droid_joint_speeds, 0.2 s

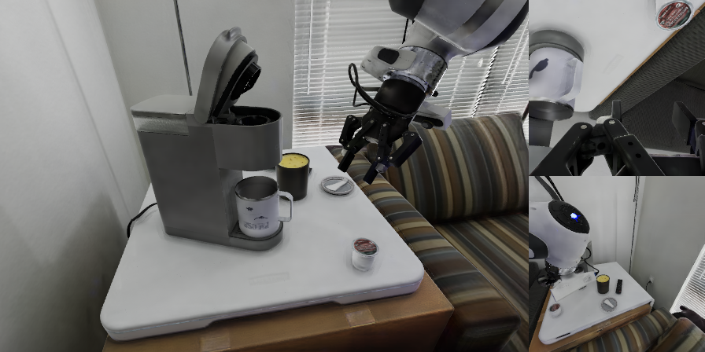R joints -27 24 23 -128 50 137 -130, 537 79 184, 7 63 -77, -99 13 2, 53. Camera 325 479 434, 65 -57 -51, -67 -74 -4

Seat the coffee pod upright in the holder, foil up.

[-0.06, 0.24, -0.05, 0.01, -0.06, 0.02, -0.33, 0.32]
